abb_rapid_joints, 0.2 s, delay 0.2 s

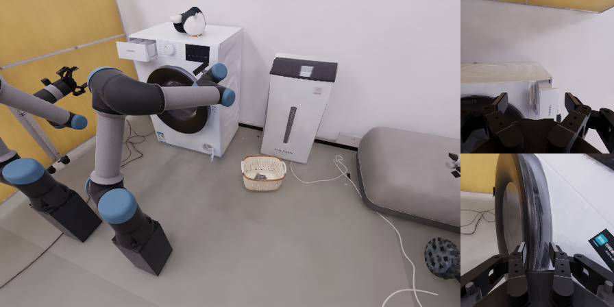R joints -203 -64 82 -128 -35 -87, 777 -216 637, 51 67 -54, 86 -40 31, 36. L joints -178 -81 135 -242 -97 -91, 519 375 710, 99 -8 14, -14 1 99, 85. Camera -239 -771 1142, 69 25 -68, 34 -94 0
T_ROB_R: MoveAbsJ [-202.9,-64.2,82.1,-128.3,-35.5,-87.3], vmax, fine, tool0;
T_ROB_R: g_MoveTo 35.8;
T_ROB_L: MoveAbsJ [-178.0,-81.3,135.3,-242.1,-96.8,-90.8], vmax, fine, tool0;
T_ROB_L: g_MoveTo 85.0;

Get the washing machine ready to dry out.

T_ROB_R: MoveAbsJ [-201.2,-61.7,81.0,-131.9,-36.1,-84.5], vmax, fine, tool0;
T_ROB_R: g_MoveTo 36.2;
